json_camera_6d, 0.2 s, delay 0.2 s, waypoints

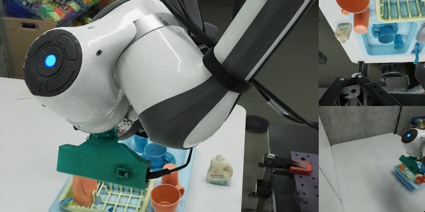R -38 48 664, 20 26 95, -96 -16 24, 73. Camera 640, 0 -86 -51
{"arm": {"position": [-0.038, 0.048, 0.664], "rotation": [-0.215, 0.952, -0.217, -0.957, -0.160, 0.243], "gripper": 0.073}}

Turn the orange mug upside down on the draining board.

{"arm": {"position": [-0.021, 0.132, 0.641], "rotation": [-0.116, 0.983, 0.143, -0.955, -0.150, 0.257], "gripper": 0.073}}
